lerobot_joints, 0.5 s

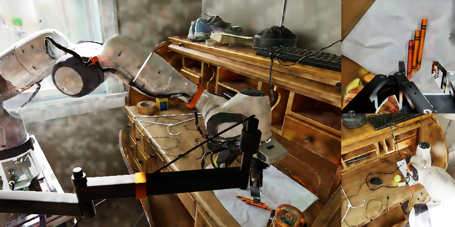R joints -49 63 6 -60 -9 134 20, 571 -589 216, 8 -15 -99, 88 48 0, 45. Camera 11 -854 751, 57 71 -41, 78 -62 0
{"j1.pos": -49.1, "j2.pos": 63.0, "j3.pos": 6.0, "j4.pos": -60.4, "j5.pos": -9.3, "j6.pos": 133.5, "j7.pos": 19.7, "grip.pos": 51}

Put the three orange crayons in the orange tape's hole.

{"j1.pos": -48.7, "j2.pos": 67.7, "j3.pos": 5.5, "j4.pos": -55.6, "j5.pos": -9.8, "j6.pos": 135.4, "j7.pos": 18.8, "grip.pos": 51}
